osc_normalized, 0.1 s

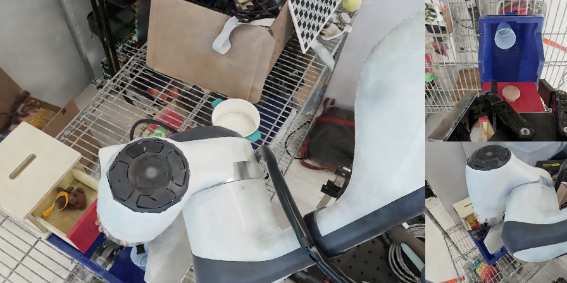R 635 304 229, 33 0 -94, -5 100 -1, 60. Camera 393 402 847, 29 -45 -84, -84 -54 0

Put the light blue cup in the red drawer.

[-0.010, -0.004, -0.036, 0.000, 0.000, 0.000, -0.37]
